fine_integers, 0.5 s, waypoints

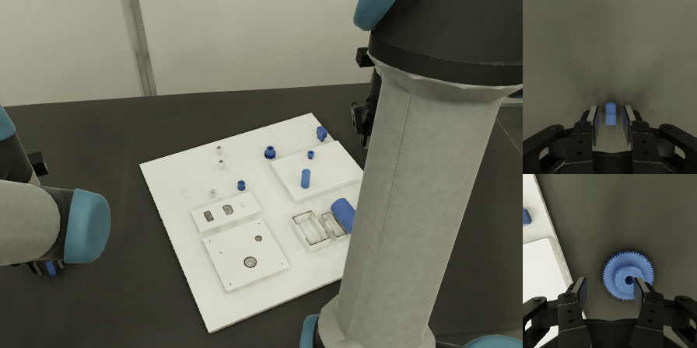R 528 -331 57, -1 1 -100, 0 -100 -1, 46. L 366 272 33, 0 0 -100, 23 -97 0, 24. Camera -127 22 700, 68 -13 -72, -17 -98 1
52778,-33063,5698,-31355,39,136,4563,36622,27234,3252,-31199,-3660,43,2374

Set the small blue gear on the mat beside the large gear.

56470,-13481,7478,-31372,52,97,3268,36639,27232,3264,-31200,-3664,27,2361
